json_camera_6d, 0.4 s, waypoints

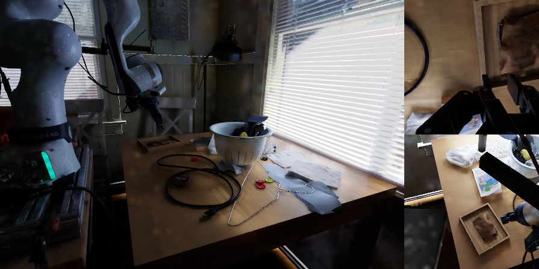R -209 -39 1065, 23 83 51, -46 -37 81, 28. Camera 387, 1 -96 -28
{"arm": {"position": [-0.209, -0.039, 1.065], "rotation": [-0.859, 0.420, -0.295, -0.459, -0.372, 0.807], "gripper": 0.028}}

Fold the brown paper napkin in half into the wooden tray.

{"arm": {"position": [-0.210, -0.037, 1.066], "rotation": [-0.859, 0.418, -0.296, -0.459, -0.373, 0.806], "gripper": 0.028}}
